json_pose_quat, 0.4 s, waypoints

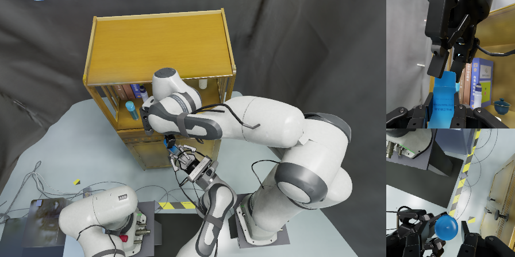R 267 74 188, -23 10 -97, 95 24 -20, 51. L 256 63 147, 70 68 23, 68 -73 8, 32. Camera -138 -15 1081, 46 -2 -89, -8 -100 -2
{"right": {"position": [0.267, 0.074, 0.188], "rotation": [0.123, -0.614, -0.779, 0.031], "gripper": 0.051}, "left": {"position": [0.256, 0.063, 0.147], "rotation": [0.267, -0.564, -0.257, -0.738], "gripper": 0.032}}

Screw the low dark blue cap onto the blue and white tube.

{"right": {"position": [0.268, 0.078, 0.186], "rotation": [0.022, -0.452, -0.881, 0.142], "gripper": 0.050}, "left": {"rotation": [0.267, -0.563, -0.256, -0.739], "gripper": 0.000}}
